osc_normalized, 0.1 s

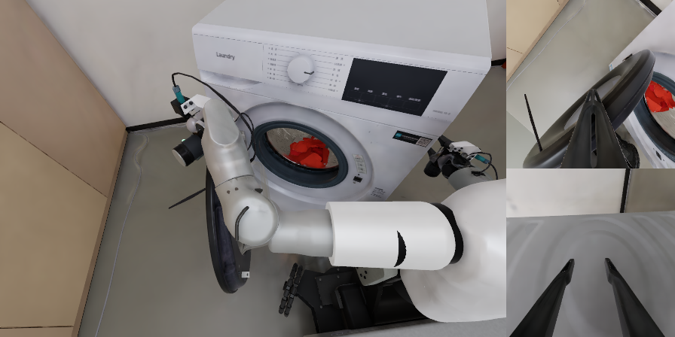R 361 -218 489, 99 -10 -11, -11 3 -99, 41. L 280 475 698, 37 38 -85, 70 -71 -1, 0. Camera -78 354 1081, 58 3 -81, -11 -99 -11

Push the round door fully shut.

[0.000, 0.000, 0.000, 0.000, 0.000, 0.000, -1.00, -0.008, -0.038, 0.002, 0.000, -0.012, -0.022, 1.00]
